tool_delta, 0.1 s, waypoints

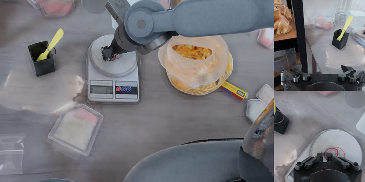R 74 809 482, -20 95 23, 76 0 65, 10. L -275 745 271, 25 58 78, 96 -2 -30, 103. Camera 853, 18 89 42, 98 -20 0

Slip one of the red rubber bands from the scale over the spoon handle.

R500499494499499500490
